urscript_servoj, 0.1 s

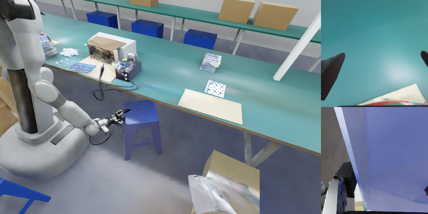R joints -81 78 57 32 104 -17 -64, 202 -574 -247, 88 -48 -8, -5 7 -100, 66. L joints 94 -10 -67 -100 -68 35 23, 541 455 218, 77 -30 -56, -36 -93 1, 98. Camera -459 -1032 590, 69 22 -69, 37 -92 8
servoj([-1.4077, 1.3561, 0.9968, 0.5632, 1.8079, -0.2938, -1.1234]) # right
rq_move(83) # right
servoj([1.6341, -0.1804, -1.1624, -1.7419, -1.1909, 0.6119, 0.4024]) # left
rq_move(0) # left

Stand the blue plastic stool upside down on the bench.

servoj([-1.4332, 1.3686, 1.0002, 0.6151, 1.8171, -0.2871, -1.0981]) # right
rq_move(191) # right
